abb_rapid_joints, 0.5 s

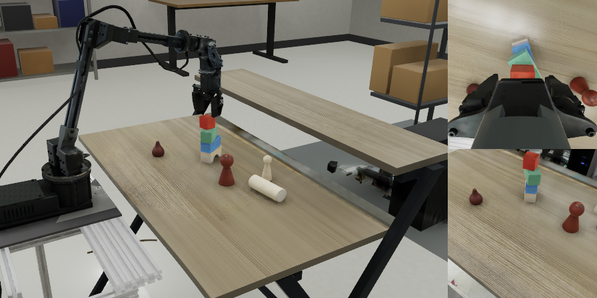R joints 11 17 -6 -1 78 -6, 364 64 135, 2 1 -100, 26 -97 0, 51. Camera -170 -907 498, 47 79 -39, 86 -51 1
MoveAbsJ [11.5,17.1,-5.6,-0.8,77.6,-6.2], vmax, fine, tool0;
g_MoveTo 50.6;

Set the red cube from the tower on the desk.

MoveAbsJ [11.5,19.1,-2.2,-0.9,73.0,-6.8], vmax, fine, tool0;
g_MoveTo 46.1;
